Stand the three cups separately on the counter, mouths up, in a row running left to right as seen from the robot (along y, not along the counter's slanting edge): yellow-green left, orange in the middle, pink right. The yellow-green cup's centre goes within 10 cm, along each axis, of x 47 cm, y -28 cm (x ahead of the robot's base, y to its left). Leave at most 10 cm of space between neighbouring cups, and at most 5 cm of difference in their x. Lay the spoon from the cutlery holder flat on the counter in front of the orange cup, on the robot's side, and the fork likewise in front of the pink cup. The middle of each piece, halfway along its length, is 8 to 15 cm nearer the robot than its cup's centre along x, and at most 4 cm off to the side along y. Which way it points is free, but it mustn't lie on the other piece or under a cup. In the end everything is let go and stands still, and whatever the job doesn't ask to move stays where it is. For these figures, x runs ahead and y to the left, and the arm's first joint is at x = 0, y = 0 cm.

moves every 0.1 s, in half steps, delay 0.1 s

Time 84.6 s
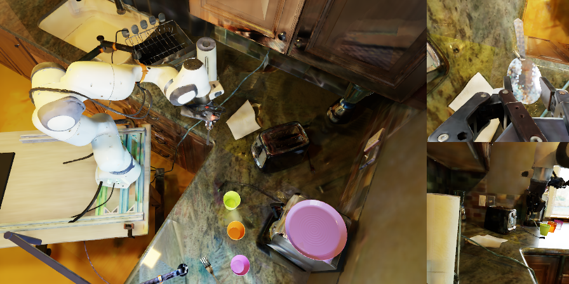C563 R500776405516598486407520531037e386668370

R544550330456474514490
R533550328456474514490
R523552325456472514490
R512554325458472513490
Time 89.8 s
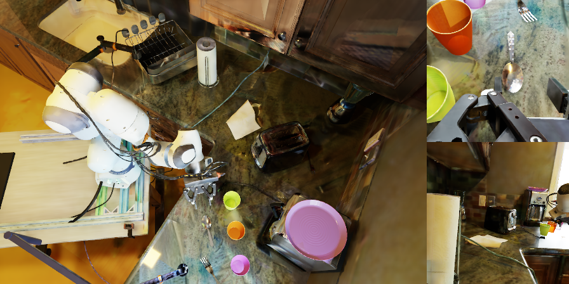C563 R492798320518570431403500475057e399668368

hold
hold
hold
hold
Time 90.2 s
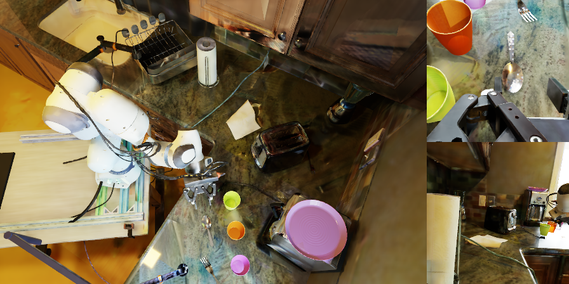C563 R492798320518570431403500475057e399668368

hold
hold
hold
hold
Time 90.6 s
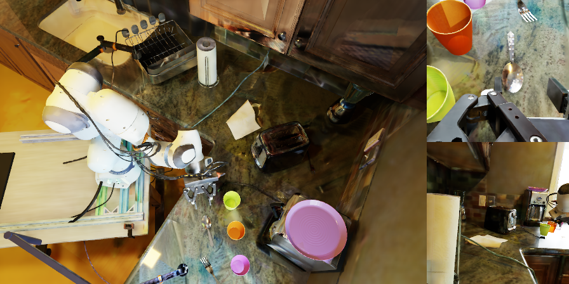C563 R492798320518570431403500475057e399668368

hold
hold
hold
hold
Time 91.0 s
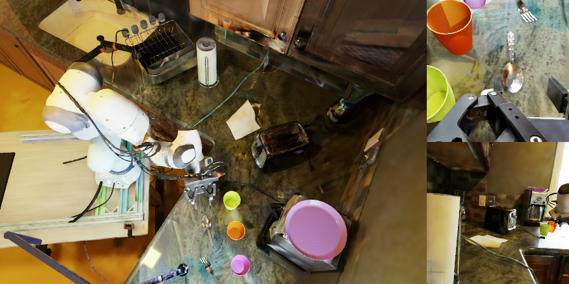C563 R492798320518570431403500475057e399668368

done
